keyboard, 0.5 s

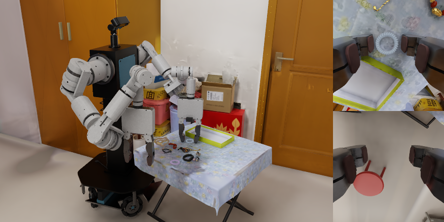R -134 762 1365, 0 100 -1, 95 0 -31, 101. L 146 862 1808, 1 100 -1, -97 1 23, 72. Camera 873, 0 34 94, 100 0 0

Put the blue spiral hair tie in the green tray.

L> a1 f2 x22
